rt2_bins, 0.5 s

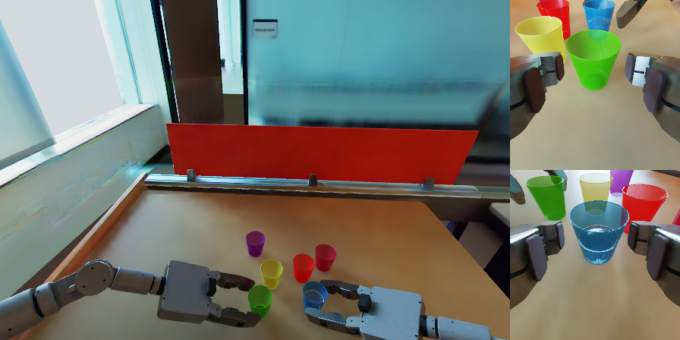R 519 -200 61, 51 73 -46, 81 -58 -3, 101. L 510 7 65, 16 -86 -48, -99 -16 -4, 100. Base. Camera 53 0 808, 87 0 -50, 1 -100 0

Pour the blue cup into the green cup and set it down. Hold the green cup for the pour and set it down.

0 120 121 150 129 129 128 0 126 140 148 128 128 128 2 128 128 128
